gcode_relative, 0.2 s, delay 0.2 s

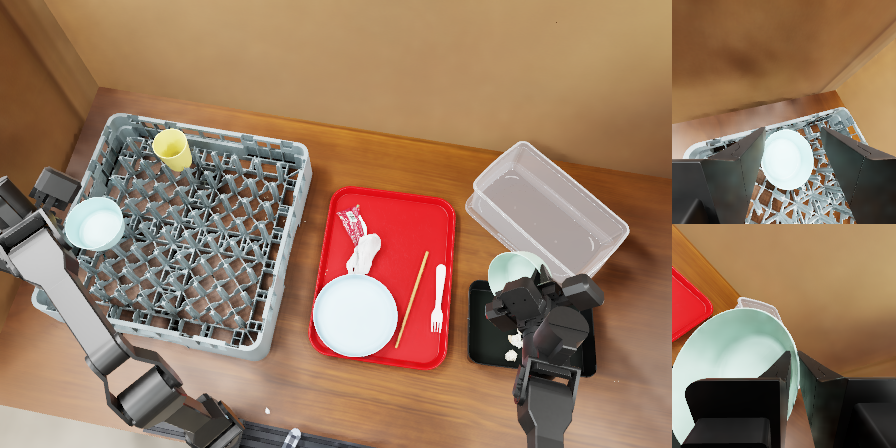R 368 -272 274, 94 -7 -33, 21 -63 74, 3. L 296 632 304, 46 61 -65, 89 -33 32, 50. Camera 22 31 1158, 38 7 -92, 19 -98 0

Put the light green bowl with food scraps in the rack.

T1 G91 G1 X21.8 Y47.7 Z2.9 A6.6 B3.2 C4.2 S0.0
T2 G91 G1 X0.0 Y0.0 Z0.0 A0.0 B0.0 C0.0 S50.1
